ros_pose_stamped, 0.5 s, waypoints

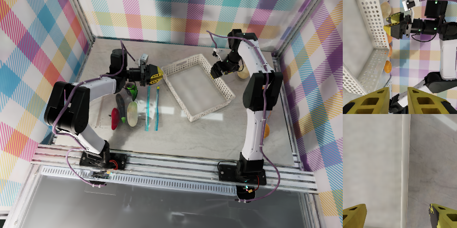R 464 -196 102, 8 20 -98, 55 -82 -12, 66. L 348 89 201, 24 -95 -18, 2 -18 98, 18. Camera -185 3 860, 47 3 -88, 10 -100 2
right_pose: {position: {x: 0.4640, y: -0.1965, z: 0.1017}, orientation: {x: -0.953, y: -0.284, z: -0.070, w: 0.086}}
right_gripper: {position: 0.0661}
left_pose: {position: {x: 0.3481, y: 0.0895, z: 0.2007}, orientation: {x: 0.763, y: 0.084, z: 0.088, w: 0.634}}
left_gripper: {position: 0.0182}

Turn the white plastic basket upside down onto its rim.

right_pose: {position: {x: 0.4573, y: -0.2028, z: 0.0629}, orientation: {x: -0.957, y: -0.280, z: -0.034, w: 0.070}}
right_gripper: {position: 0.0477}
left_pose: {position: {x: 0.3452, y: 0.0884, z: 0.1991}, orientation: {x: 0.759, y: 0.067, z: 0.082, w: 0.642}}
left_gripper: {position: 0.0184}
